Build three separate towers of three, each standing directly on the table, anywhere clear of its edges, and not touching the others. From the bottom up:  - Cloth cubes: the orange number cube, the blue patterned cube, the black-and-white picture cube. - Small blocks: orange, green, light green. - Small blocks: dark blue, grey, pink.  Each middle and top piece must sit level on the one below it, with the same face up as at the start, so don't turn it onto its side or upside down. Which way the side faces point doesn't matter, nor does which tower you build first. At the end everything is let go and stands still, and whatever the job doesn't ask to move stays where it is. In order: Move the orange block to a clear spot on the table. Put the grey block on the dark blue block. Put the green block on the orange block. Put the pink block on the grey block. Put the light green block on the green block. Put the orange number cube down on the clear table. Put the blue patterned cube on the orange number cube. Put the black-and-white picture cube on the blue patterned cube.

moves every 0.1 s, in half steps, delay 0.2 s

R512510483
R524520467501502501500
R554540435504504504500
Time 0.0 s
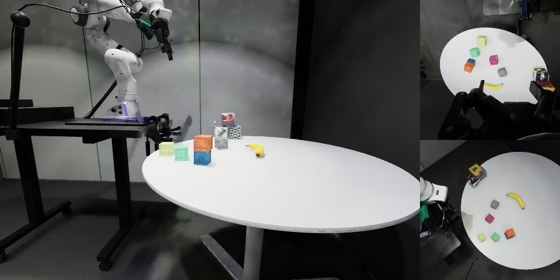C512 R448451513524594477515519597084e324379576

R580556407505506506500
R607570383507508510500
R625582368508508514500
R637590362508508517500
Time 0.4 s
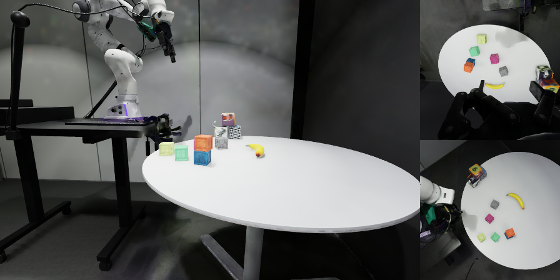C512 R455457505524595480518516597084e337373570

R643594360511510517500
R638600355511510517500
R633602352511510517500
R622604346509510516500
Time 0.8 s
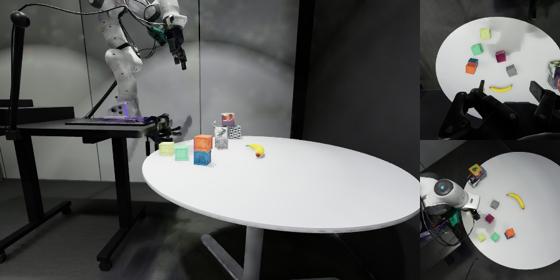C512 R472470488516598485523511597084e368364558

R615608345508510514500
R599614343508510514500
R584618344511510514500
R567626346514510515500
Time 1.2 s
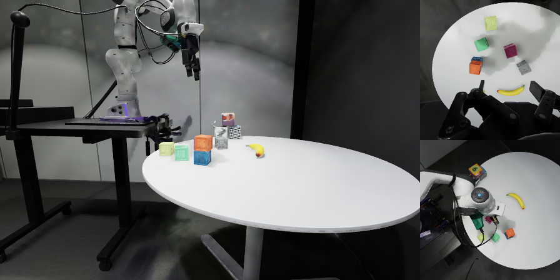C512 R486486468510599490529507595084e400370548

R555632352514508512500
R543640368514506509500
R534646385513506507500
R529636420511504506500
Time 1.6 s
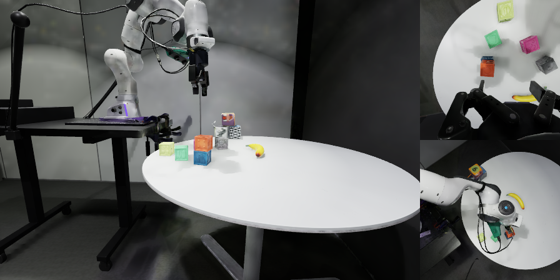C512 R491505448502600495535504594084e421386535

R527620447508502503500
R528588474508500500500
R526558487506498497500
R524530491
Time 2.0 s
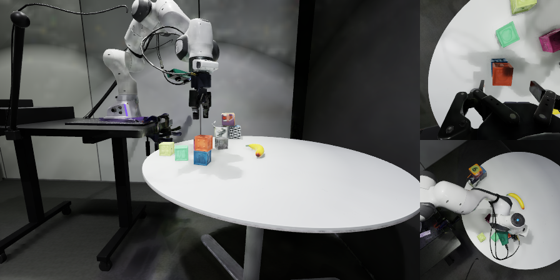C512 R492526438498600498537503593084e430402525

R520514492
R517502492
R514498492
R513496493
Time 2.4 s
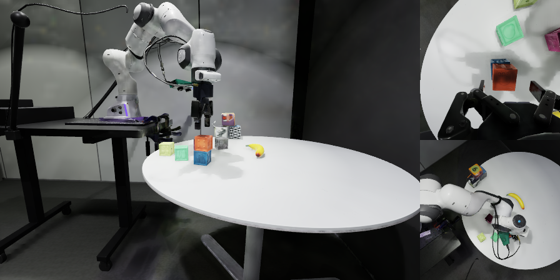C512 R493531438497600499537502593084e432407522

R511496495
R513496496
R513496496
R510498496
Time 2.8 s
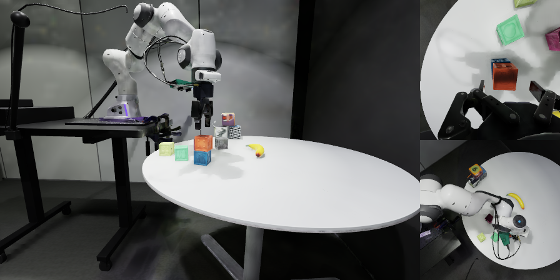C512 R494530438498600499537502593084e432407522

R506498497
hold
hold
hold
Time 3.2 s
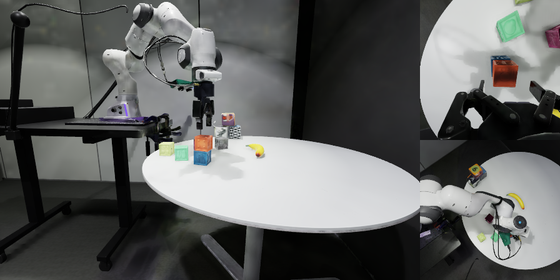C512 R495530437500600499536500593084e432408521

hold
hold
hold
hold
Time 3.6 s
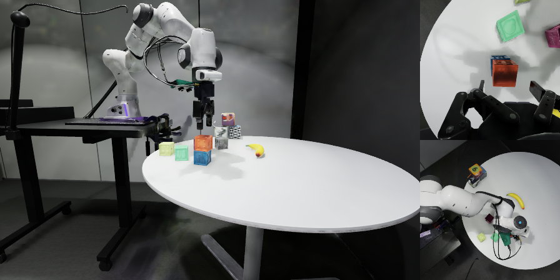C512 R495530437500600500536500593084e432408521

R497510500
R496520498
R496536498
R496548496
R499552496
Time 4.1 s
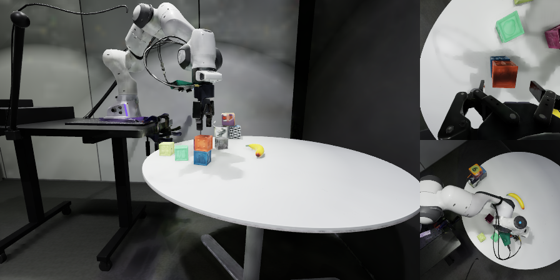C512 R494532438499600501536500593084e432409521

R502554493
R503546492
R506540492
R506528492
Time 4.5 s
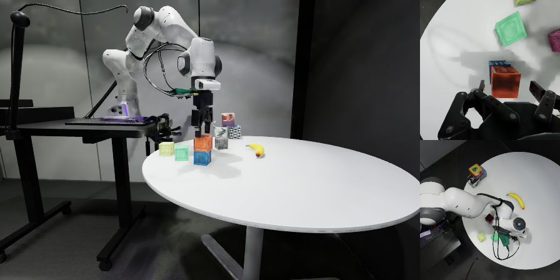C512 R493539439498600502536499593084e433412520

R507520490
R506512489
R506506489
R506504489
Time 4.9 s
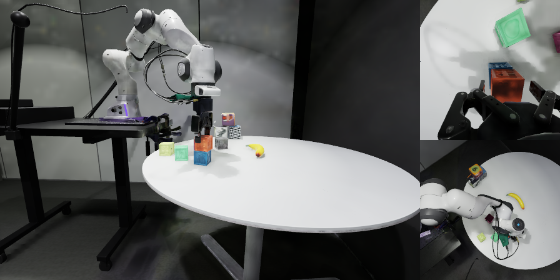C512 R493543439498600502536499593084e434415519

R507502490
R507502490
R504504493
R502504496
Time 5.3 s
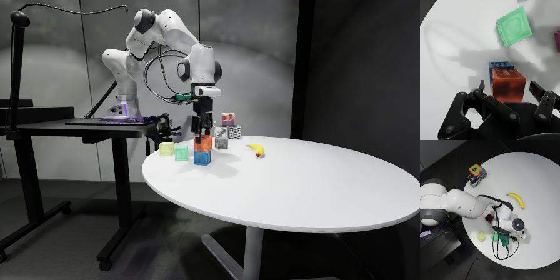C512 R494543438499600501536499593084e434415519

hold
hold
hold
hold
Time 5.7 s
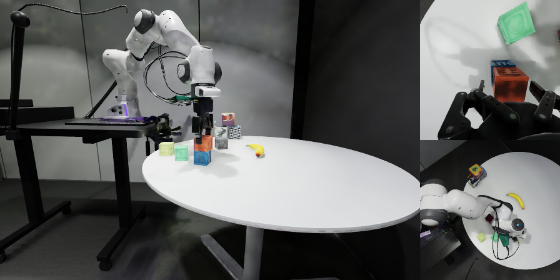C512 R494544437500600500536500593084e434415519

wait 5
R499498501501500501460
R499498501501500501460
R499498501501500501460
R499496501501500501460
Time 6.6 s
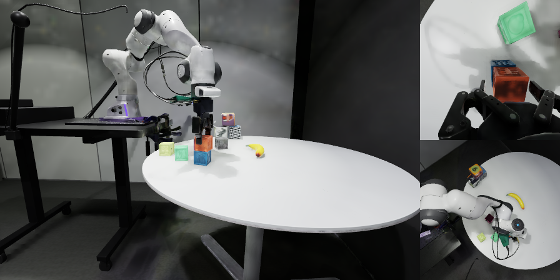C512 R494544437500600500536500593071e434415519

R499496501501500501460
R499496501501500501460
R494482508503500503460
R488468514504500504460
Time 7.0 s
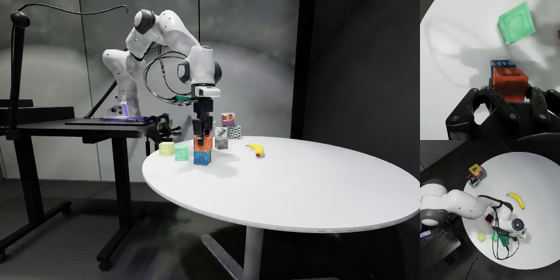C512 R494544437500600500536500593054e434415519

R510462546
R532458577
R556480609499502501490
R573502632496502501490
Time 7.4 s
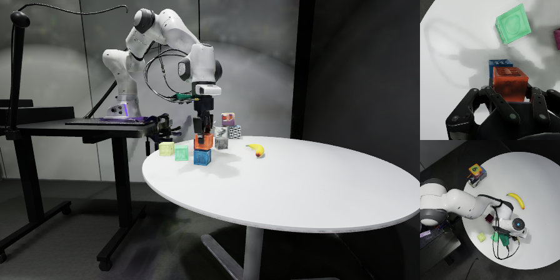C512 R496541440500600501535499594054e435414521

R566536628496504501490
R553562612494504503490
R526574569494504503490
R508580529493504501490
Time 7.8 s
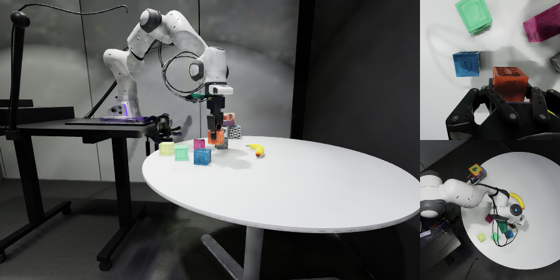C512 R509543460500600503535498594054e438413527

R497570500494504500490
R495556486494504500490
R500538486496504498490
R507524487496504498490
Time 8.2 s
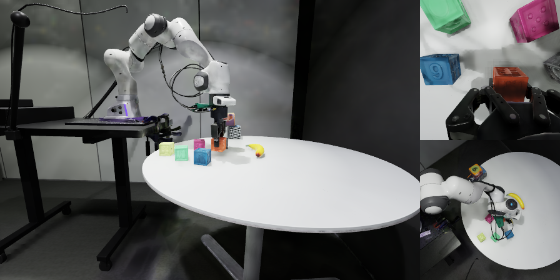C512 R509553465498600502535499594054e441416530

R512514489497504497490
R513510490497504497490
R510508490496504498490
R509508492
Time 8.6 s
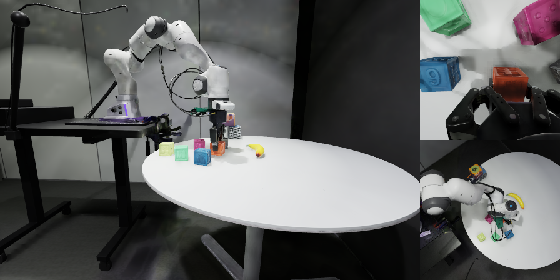C512 R509556465498600502535499594054e442418529

R509508492
R507508493
R506508492
R503506494
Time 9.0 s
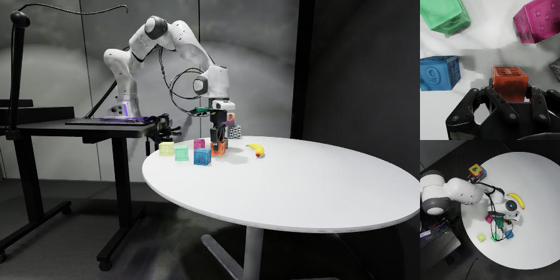C512 R509556464499600501536499593054e442419529

R502504496
hold
hold
hold
